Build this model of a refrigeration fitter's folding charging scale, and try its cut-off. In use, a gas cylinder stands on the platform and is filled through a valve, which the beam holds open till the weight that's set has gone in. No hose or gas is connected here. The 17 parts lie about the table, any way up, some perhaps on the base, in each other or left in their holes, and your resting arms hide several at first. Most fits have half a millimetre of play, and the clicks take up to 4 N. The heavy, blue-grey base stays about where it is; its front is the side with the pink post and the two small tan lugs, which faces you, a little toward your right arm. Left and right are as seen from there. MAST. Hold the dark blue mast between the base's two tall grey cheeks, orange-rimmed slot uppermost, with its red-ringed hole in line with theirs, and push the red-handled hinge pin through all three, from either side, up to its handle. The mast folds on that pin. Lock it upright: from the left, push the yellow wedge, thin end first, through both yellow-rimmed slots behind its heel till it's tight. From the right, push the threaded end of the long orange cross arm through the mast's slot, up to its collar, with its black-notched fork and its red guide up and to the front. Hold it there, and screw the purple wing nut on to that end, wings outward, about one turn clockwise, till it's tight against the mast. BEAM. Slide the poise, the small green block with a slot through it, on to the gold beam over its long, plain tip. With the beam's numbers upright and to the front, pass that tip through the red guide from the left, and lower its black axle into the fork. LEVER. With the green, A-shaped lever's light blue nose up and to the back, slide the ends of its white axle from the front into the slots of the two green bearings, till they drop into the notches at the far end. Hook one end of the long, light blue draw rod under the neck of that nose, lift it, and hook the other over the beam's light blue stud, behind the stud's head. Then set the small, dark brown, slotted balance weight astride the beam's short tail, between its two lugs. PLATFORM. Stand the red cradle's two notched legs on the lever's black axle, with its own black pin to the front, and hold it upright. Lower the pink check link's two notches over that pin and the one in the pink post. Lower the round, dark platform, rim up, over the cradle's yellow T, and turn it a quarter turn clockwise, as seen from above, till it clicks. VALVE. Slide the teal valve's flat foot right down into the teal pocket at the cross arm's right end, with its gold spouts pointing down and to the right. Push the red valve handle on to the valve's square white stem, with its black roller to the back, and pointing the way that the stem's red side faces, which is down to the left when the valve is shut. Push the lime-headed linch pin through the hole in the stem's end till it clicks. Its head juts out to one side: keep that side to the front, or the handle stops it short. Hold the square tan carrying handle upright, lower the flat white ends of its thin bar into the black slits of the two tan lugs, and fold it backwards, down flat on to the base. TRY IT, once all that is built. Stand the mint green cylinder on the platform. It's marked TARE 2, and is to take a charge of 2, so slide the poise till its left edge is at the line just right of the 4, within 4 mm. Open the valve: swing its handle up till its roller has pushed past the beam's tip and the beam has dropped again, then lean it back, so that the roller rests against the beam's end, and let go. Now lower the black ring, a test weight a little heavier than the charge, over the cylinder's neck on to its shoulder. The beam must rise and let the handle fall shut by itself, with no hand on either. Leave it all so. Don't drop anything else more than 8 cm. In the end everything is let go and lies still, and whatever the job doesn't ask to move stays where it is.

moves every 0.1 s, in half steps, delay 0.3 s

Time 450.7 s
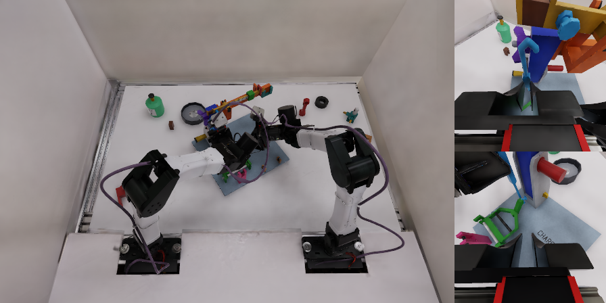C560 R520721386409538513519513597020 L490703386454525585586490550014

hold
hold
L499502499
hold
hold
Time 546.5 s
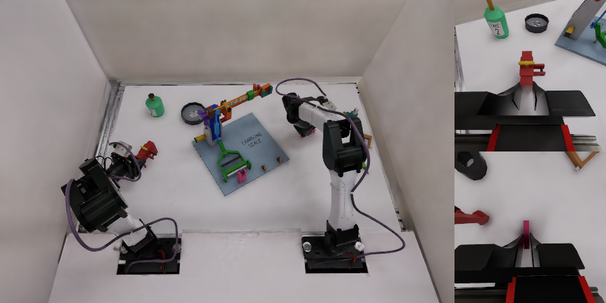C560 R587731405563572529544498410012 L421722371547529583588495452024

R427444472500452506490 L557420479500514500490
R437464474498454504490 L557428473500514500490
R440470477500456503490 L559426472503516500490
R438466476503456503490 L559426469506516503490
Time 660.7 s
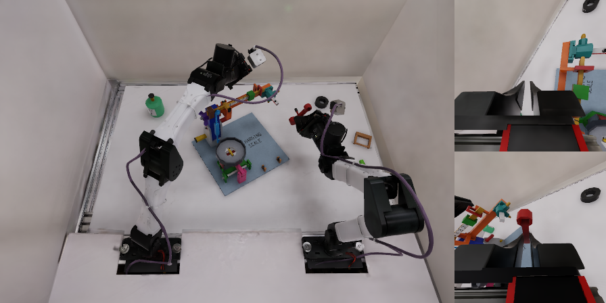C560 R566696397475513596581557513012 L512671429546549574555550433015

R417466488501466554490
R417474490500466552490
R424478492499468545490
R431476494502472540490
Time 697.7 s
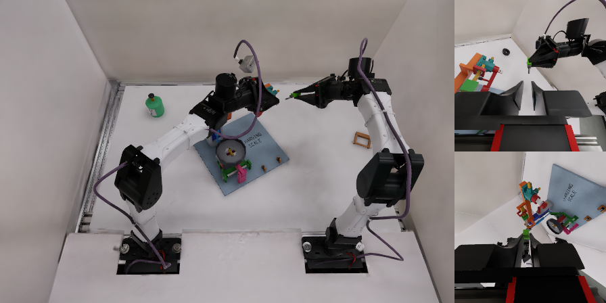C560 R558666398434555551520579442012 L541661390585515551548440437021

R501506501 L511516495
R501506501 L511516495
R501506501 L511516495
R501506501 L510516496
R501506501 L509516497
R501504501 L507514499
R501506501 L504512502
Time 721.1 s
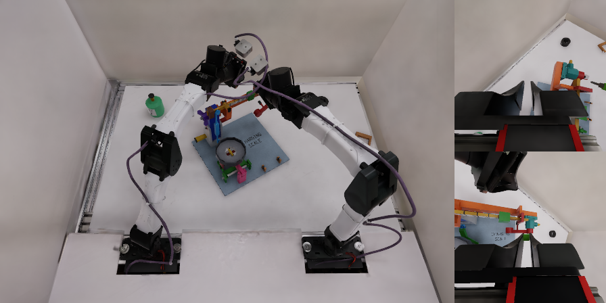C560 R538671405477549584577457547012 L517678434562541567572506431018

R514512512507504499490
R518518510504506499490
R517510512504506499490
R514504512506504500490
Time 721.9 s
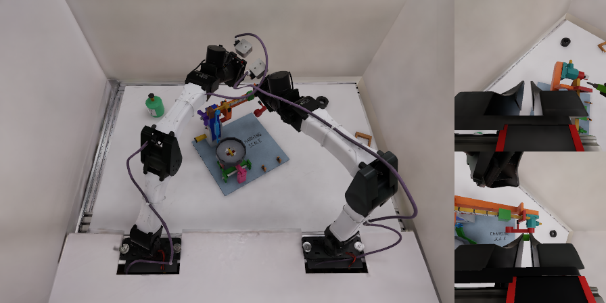C560 R538674405477549584577456547012 L517678434562541567572506431018

R511500509504504499490
R510496507504504499490
R508494506
R506496503
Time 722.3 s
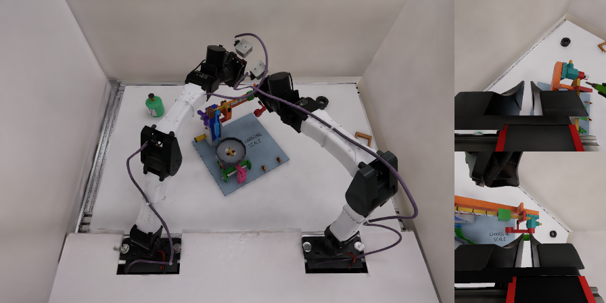C560 R538675406477549584577456546012 L517678434562541567572506431018

R506500500
R504502499
R501504499
hold
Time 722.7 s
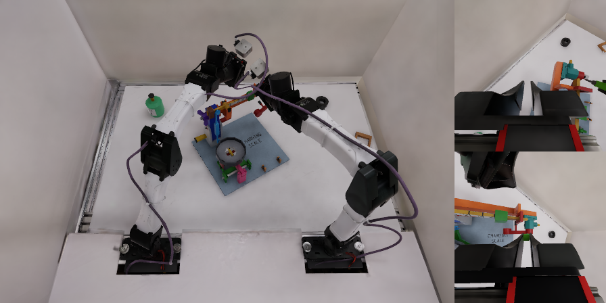C560 R539674407478547586577455544012 L517678434562541568572506431018

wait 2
R501504499500498497490
R503504500503496494490
R503506500503496494490
R503502503
R501496504
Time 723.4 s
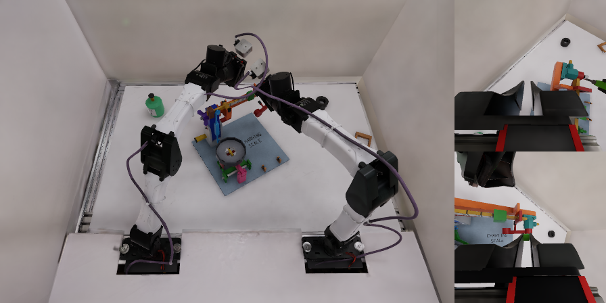C560 R540675406479547586577454544012 L517678434562541568572506431018

R501496504
R500496503
R497496503
R496496501
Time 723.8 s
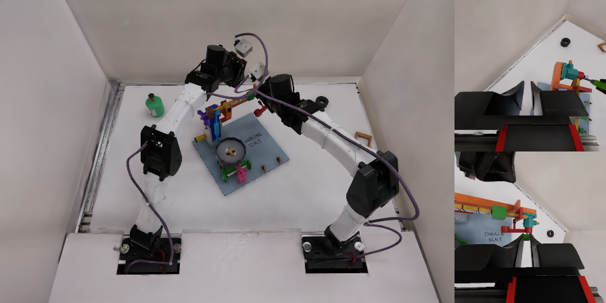C560 R540676407480547586575452545012 L517678434562541568572506431018

R497496503
R497496503
hold
R497500500
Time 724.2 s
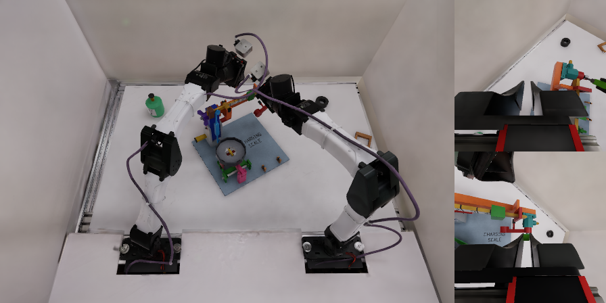C560 R541676407480547586575451544012 L517678434562541568572506431018

hold
hold
hold
R500504500
hold
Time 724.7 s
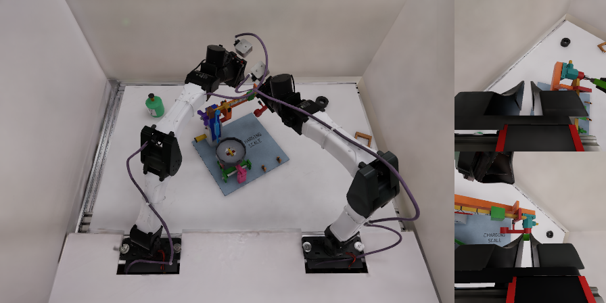C560 R540676407479546586575452544012 L517678434562541568572506431018

hold
hold
hold
hold
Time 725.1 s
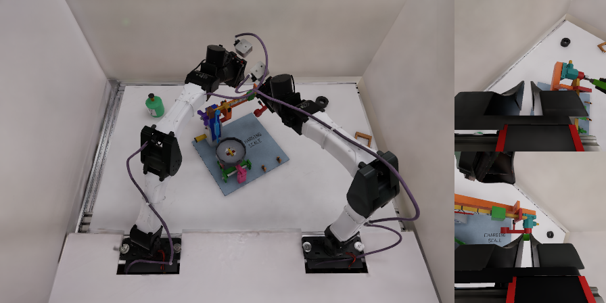C560 R540676407479546586575452545012 L517678434562541568572506431018

hold
R500500500497500500490
hold
R501500501
R501500501496502498490
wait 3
R500508503
R500512503
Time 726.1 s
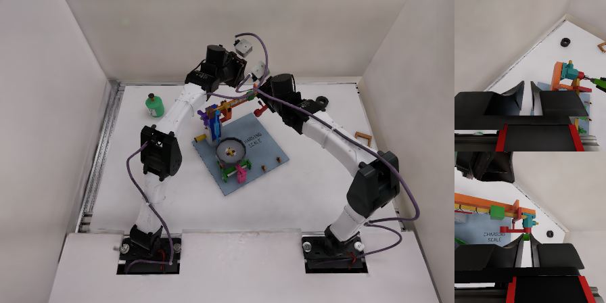C560 R541675407479547586575452545012 L517678434562541568572506431018

R498512504
R498510504
R498508504
R500506503
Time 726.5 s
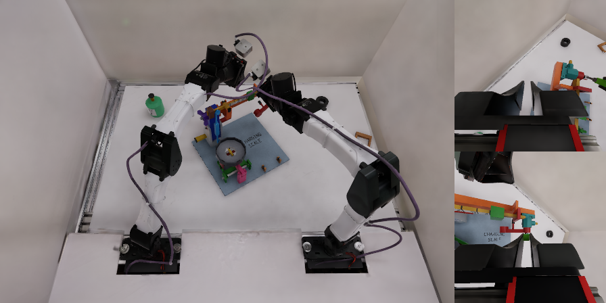C560 R541675407479547586575452545012 L517678434562541568572506431018

hold
hold
hold
hold
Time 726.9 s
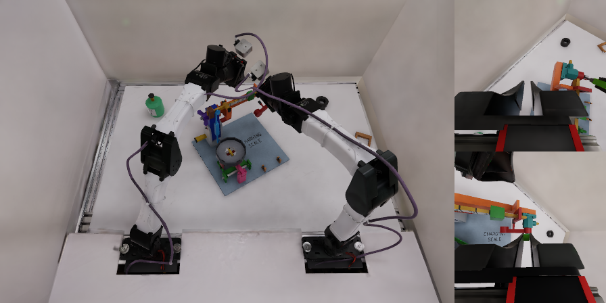C560 R541676407479548585575452546012 L517678434562540568572506431018

R501500501
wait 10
R500502500
hold
hold
R501504499
R501506499
R501506499
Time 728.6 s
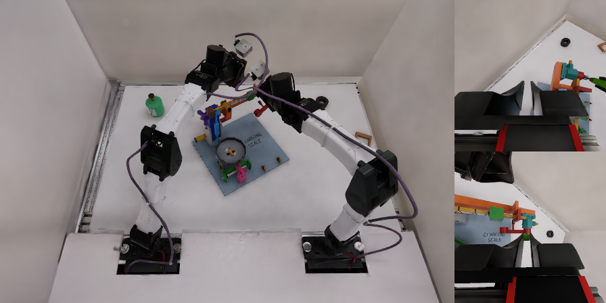C560 R541676408479548585575452545012 L517678434562540568572506431018

R501508499
R501508499
R501508499
R503508497
R500500500500500500490
hold
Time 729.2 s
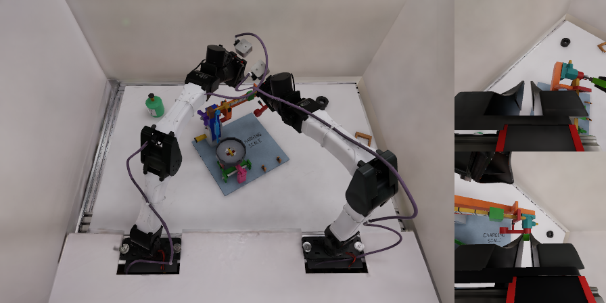C560 R541676408479547586576452545012 L517678434562540568572506431018

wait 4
R500500497
hold
R500498497
R499498496
R499498496
R500498494
R500498494
R499498493
R499498493
R500498494
R502498496
R502498496
R499490499
R500488500
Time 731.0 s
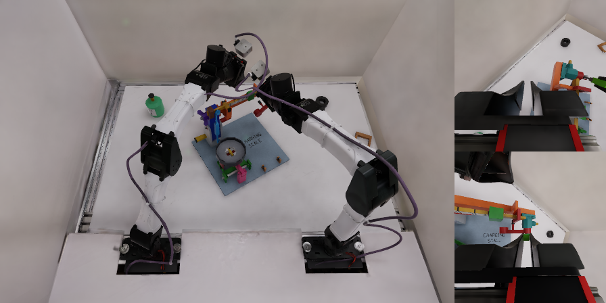C560 R541676408480548586576452544012 L517678434562540568572506431018

R500488500
R499488501
R499488501
R499488501
R499490501
R499490501
R499492501
R499494501
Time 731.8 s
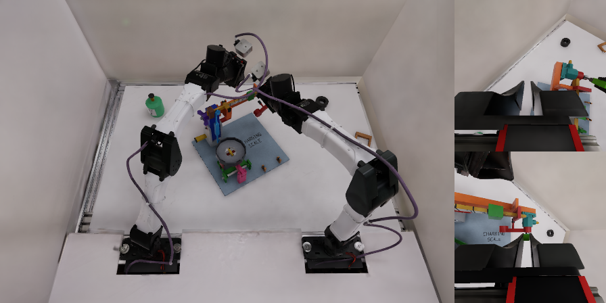C560 R541677407480548585576452544012 L517678434562540568572506431018

R499496501
R499496501
R499494501
R499496501
R499496501
R499496501
R499496501
R499496501
R499496501
R499496501
R499496501
R497496503
R497498503
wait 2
R497504500
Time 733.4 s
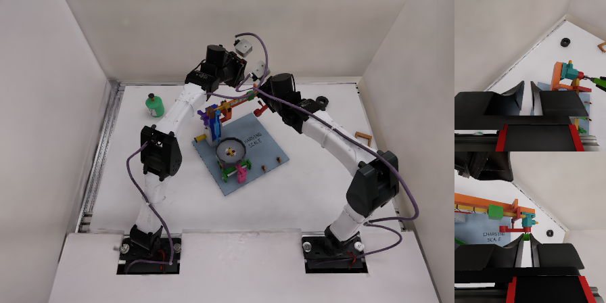C560 R541676407480548586576452544012 L517678434562540568572506431018

R497504500
R497506500499498499490
R497506500
R497506500
R497506500
R497506500
R497506500
R497506500
R497506500
R497506500
R499506501
R499506501
R499506501
R499506501
R500506500
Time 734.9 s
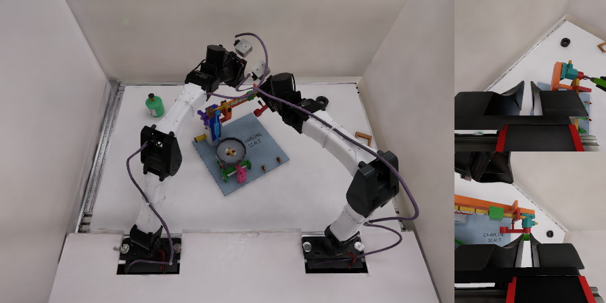C560 R541676407480547586576452544012 L517678434562540568572506431018

R500506500
R500506500
R500504500
R500506500
R500506500
R500506500
R500504500
R500506500
R500506500
R500504500
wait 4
R500502500
R500504500
R501504501
R501504501
R501506501499500499490
R501506501
R501506501
R501504501
R501504501
R501504501
R503506503
